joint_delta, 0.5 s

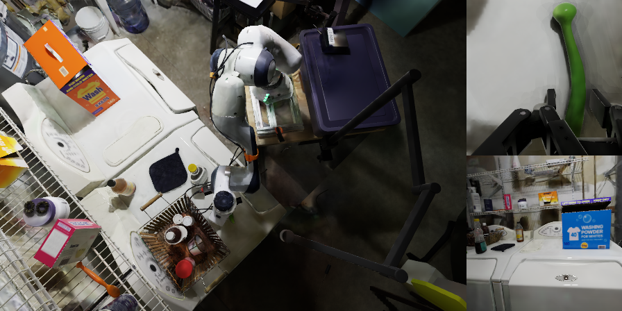R joints 39 39 28 -100 -23 132 -21, 290 593 7, -1 -1 -100, -99 -17 1, 37. Camera 272 660 1192, -4 -25 -97, -99 14 0

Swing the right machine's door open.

R479382527413557484536488
